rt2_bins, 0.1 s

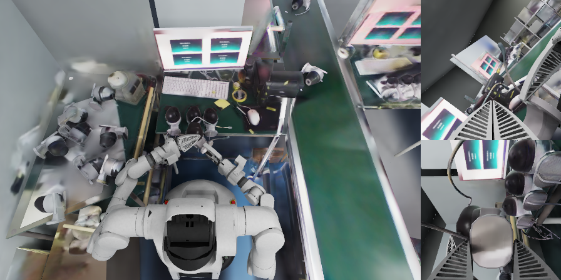R 416 -46 154, 71 70 0, 0 0 -100, 67. L 450 -3 227, 52 -85 -4, -54 -29 -79, 0. Camera -115 -39 1292, 45 -2 -89, -1 -100 2

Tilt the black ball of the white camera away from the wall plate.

0 128 128 128 128 128 128 199 128 128 128 127 128 128 255
